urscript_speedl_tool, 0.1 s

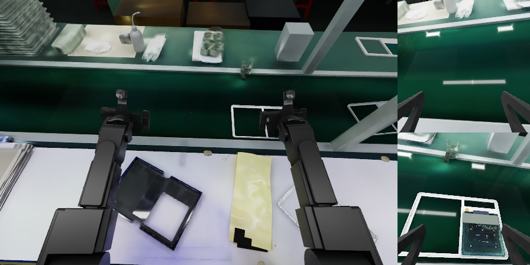R 288 520 385, 7 55 83, 99 -13 0, 99. L -241 514 383, -9 52 85, 99 15 1, 99. Base. Camera 651, 1 86 50, 100 -1 0

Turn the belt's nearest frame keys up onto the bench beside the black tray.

speedl(in_tool([0.000, 0.000, 0.000, 0.00, 0.00, 0.00]), a=5) # right
rq_move(2) # right
speedl(in_tool([0.000, 0.000, 0.000, 0.00, 0.00, 0.00]), a=5) # left
rq_move(4) # left
set_base([0.051, 0.000, 0.00])
